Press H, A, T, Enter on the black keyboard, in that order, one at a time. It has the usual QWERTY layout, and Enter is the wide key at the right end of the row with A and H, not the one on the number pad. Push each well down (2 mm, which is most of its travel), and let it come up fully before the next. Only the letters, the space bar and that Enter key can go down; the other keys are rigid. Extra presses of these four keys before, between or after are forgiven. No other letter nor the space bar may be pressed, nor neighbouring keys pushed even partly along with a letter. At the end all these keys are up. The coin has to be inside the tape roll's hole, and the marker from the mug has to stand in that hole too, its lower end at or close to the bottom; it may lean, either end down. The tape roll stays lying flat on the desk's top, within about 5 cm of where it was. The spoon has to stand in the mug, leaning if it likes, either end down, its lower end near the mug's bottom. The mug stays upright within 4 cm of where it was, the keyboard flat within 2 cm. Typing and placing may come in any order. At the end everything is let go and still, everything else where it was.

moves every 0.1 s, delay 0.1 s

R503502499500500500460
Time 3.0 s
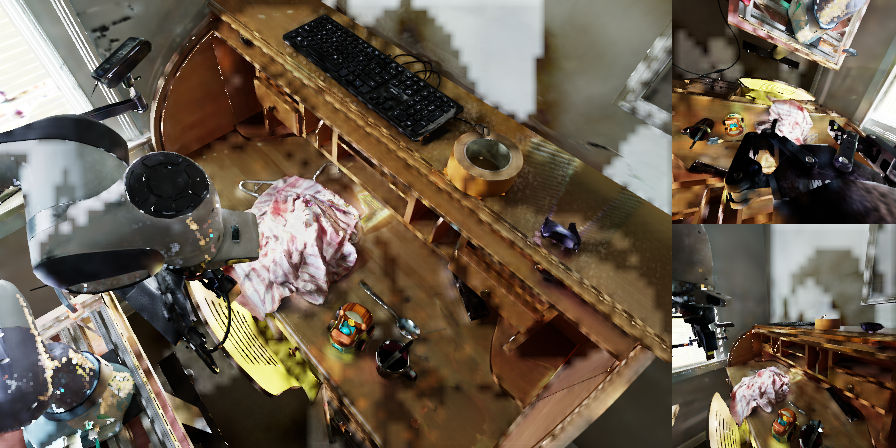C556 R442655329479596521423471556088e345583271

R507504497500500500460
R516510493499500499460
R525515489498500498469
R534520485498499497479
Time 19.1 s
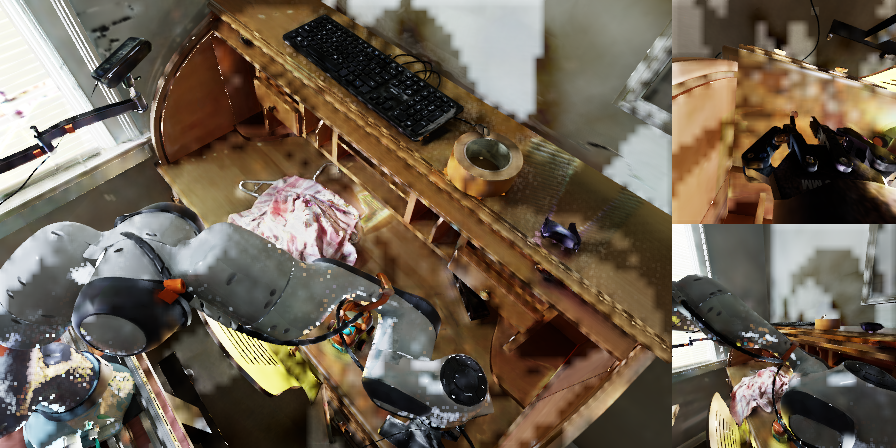C556 R543734285500600500420500561032e439616311

R510510499
R509508500
R509507500
R508507500
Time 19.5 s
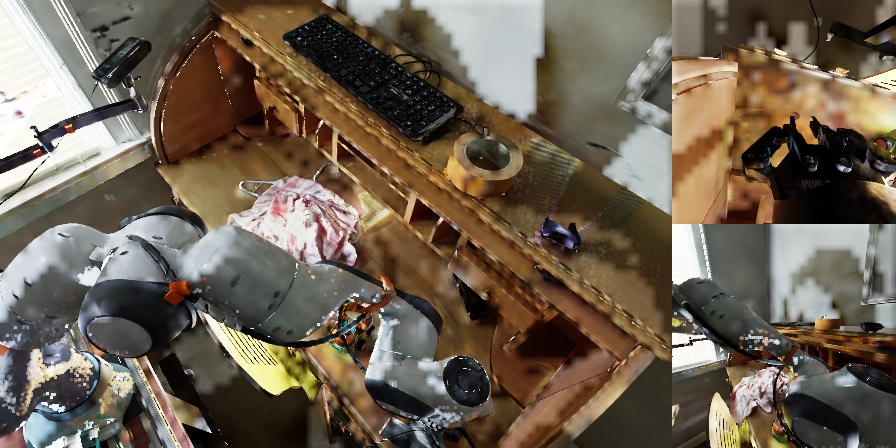C556 R543735285499600500420500561032e440618311

R507506500
R505505500
R503503500
hold
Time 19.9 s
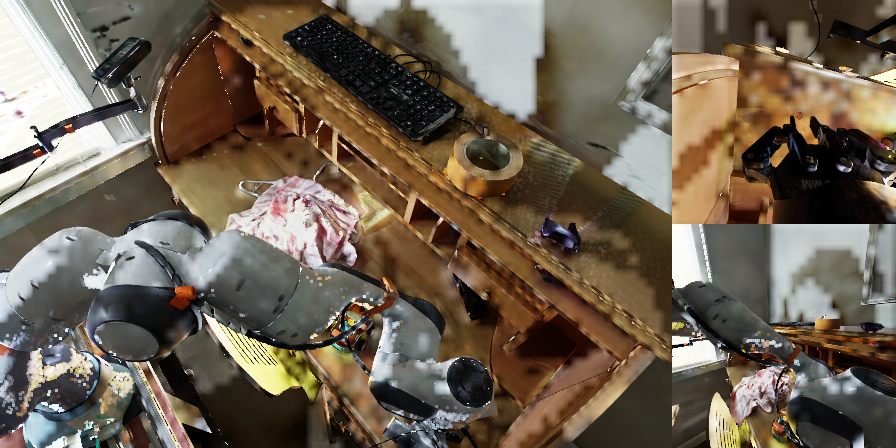C556 R545737285499600499421500561032e441620311

hold
R499498501
R499499501
R498499501
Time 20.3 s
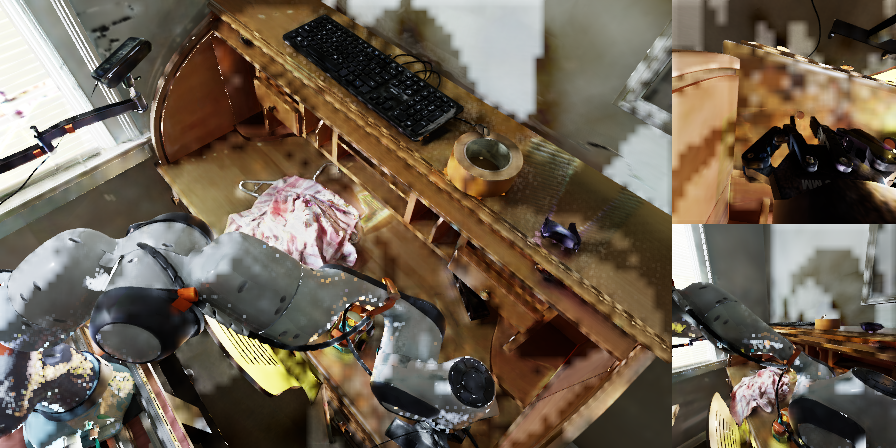C556 R546737285499600499421500561032e441620310

R498499501
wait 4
R498502500
R498504501
R497509500
R497513500
R498513499
R500514498
R502514497
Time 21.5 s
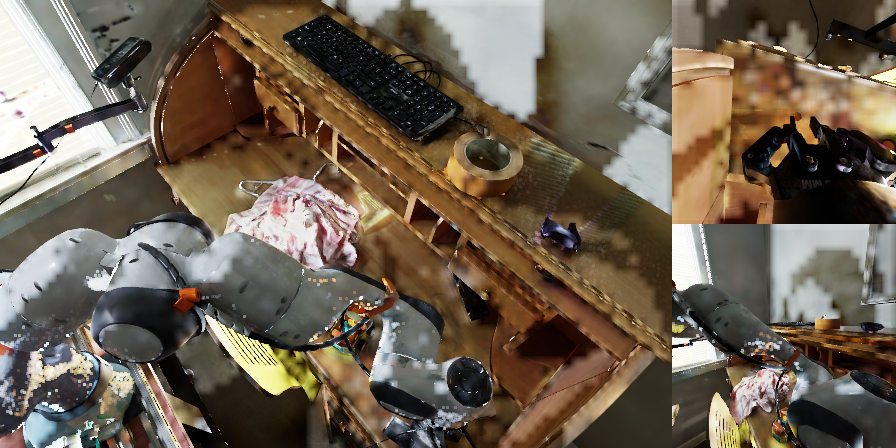C556 R544739286498600500421498561032e442621311

R503514497
R504513497
R504513497500500497500
R505513497500500497500
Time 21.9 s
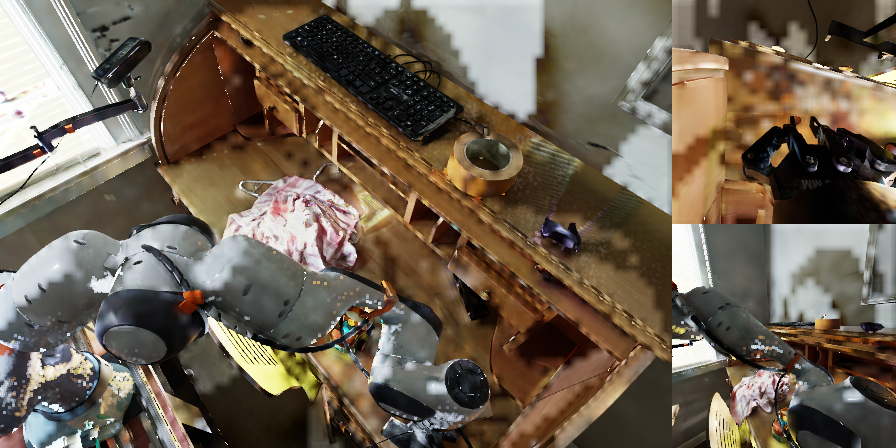C556 R543742286497600500421498561032e442622310

R505511498500500497500
R505508498500500497500
R505506498500500497500
R505505498500500497500
